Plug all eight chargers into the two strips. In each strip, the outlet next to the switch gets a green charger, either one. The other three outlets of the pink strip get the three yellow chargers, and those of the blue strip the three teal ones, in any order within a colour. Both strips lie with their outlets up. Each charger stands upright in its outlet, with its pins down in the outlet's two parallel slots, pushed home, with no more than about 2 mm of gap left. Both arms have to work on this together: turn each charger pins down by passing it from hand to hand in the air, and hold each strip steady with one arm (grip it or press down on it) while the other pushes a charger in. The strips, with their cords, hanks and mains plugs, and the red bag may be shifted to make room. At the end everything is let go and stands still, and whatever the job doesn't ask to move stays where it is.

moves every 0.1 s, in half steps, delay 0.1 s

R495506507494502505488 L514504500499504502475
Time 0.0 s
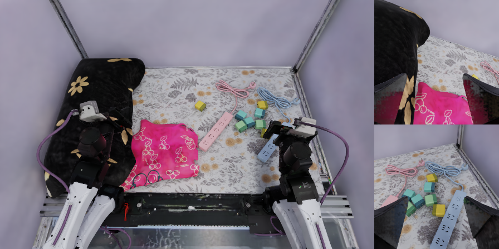C559 R585678356525505597597507475087 L433668367498503600594466503087

R490514510488504511488 L526508501496506502475
R475534529473510525491 L565518501490516508482
R465544539461518539500 L595528503485522511500
R455550557451536549500 L627536503481530516500
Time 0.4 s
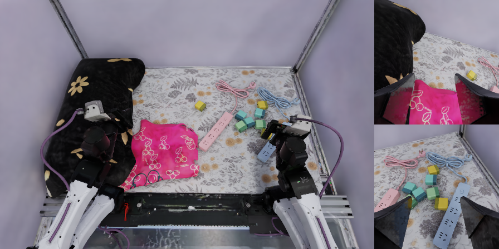C559 R581686360524521595596509474076 L441671367506508599595468497062

R451556566445552554500 L640532503482532519500
R444570573446568545500 L643522505485532521500
R443580575448580537500 L647506506491532520500
R443584570459588517500 L651498508495534518500
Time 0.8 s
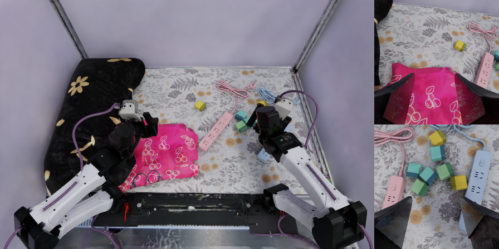C559 R570701373535560572585513449076 L466684366525527593596480480062

R449582567467590501500 L655496508497536518500
R464568551482576490500 L661490510500538517500
R481562533493562483500 L667484512501542516500
R505538506501542484500 L671486510502544514500
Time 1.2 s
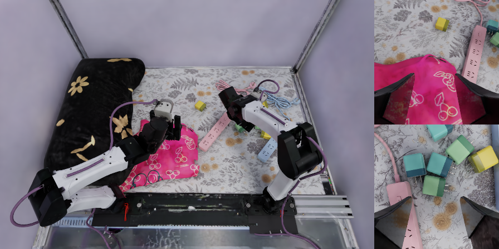C559 R559719385554573542562500421076 L489692367537541584593493463062

R516514499508526486500 L671490507502546514500
R516490499511514488500 L646486504505542511500
R513480502511508488500 L624482501504536508500
R513480499506504487500 L580472500506526502500
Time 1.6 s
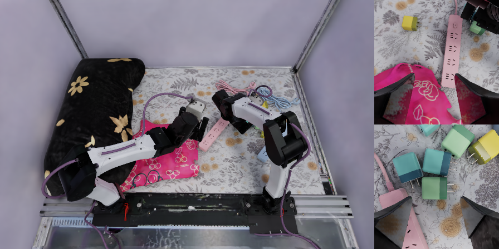C559 R559723385559572537553500415076 L511698368547549574584501446062

R513480499504502488500 L553464501507518497500
R511482498504500488500 L531464497505512496500
R511482498502500487500 L523466499506508495500
R511484498502500490500 L520468499505506496500
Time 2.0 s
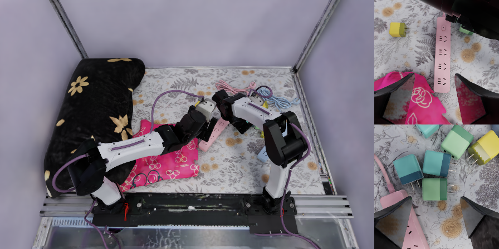C559 R560723385561570538552500415076 L515697368550549571581501442062

R508486499501500491500 L518472498505506496500
R506488502 L518472498505506496500
R502490504 L518470498505506496500
R497492505 L516474499505506496500
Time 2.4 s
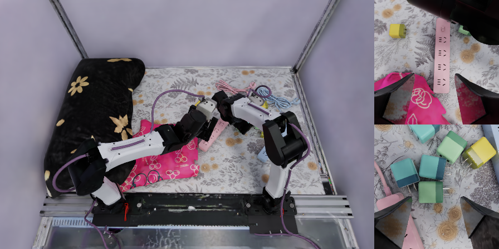C559 R561722384564567537552498415076 L516695368551548571581502441062

R495494507 L510482500
R495498504 L503494500
hold
hold
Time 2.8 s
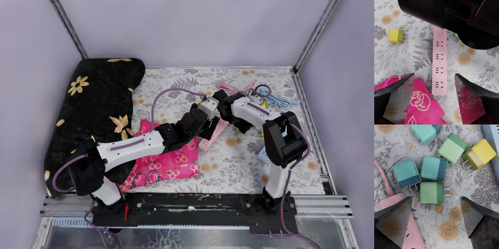C559 R561721385564567538552498415076 L517694368553547571580502439062

hold
R498504499496500509500
R500506497492500514500
R498514496484500530500
R495522494475500546500
R498536496473500549500
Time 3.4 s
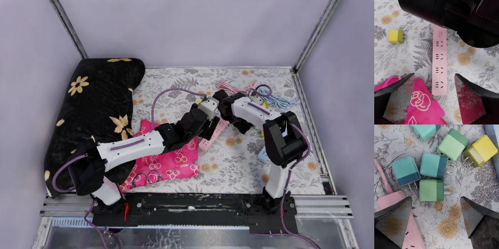C559 R561723384559573534552497415076 L517694368553547571579502439062

R493546495476498549500
R483556496484494537500
R481568496489494526500
R484574491491494516500
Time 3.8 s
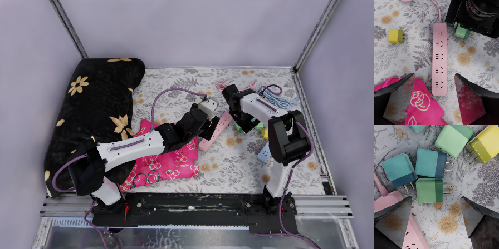C559 R561727385547584528551500414076 L517694368553547571579502439062

R494578488490496510500
R495566489491496509500
R497550490493498507500
R497536490494498508500
